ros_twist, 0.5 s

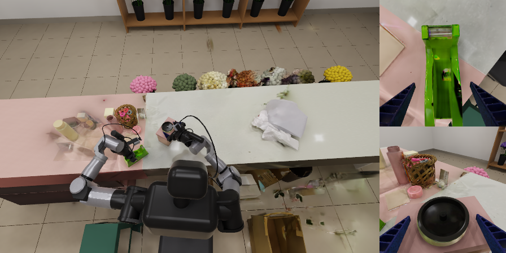R 529 144 151, 56 79 -25, 82 -58 0, 103. L 340 378 71, 17 -19 -97, -75 -67 0, 90. Camera -113 -43 1298, 50 3 -87, 7 -100 0

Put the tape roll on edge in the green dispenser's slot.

right_twist: {linear: {x: 0.015, y: 0.020, z: -0.013}, angular: {x: 0.00, y: 0.01, z: 0.01}}
right_gripper: {position: 0.049}
left_twist: {linear: {x: 0.005, y: -0.006, z: -0.032}, angular: {x: 0.00, y: 0.00, z: 0.01}}
left_gripper: {position: 0.036}
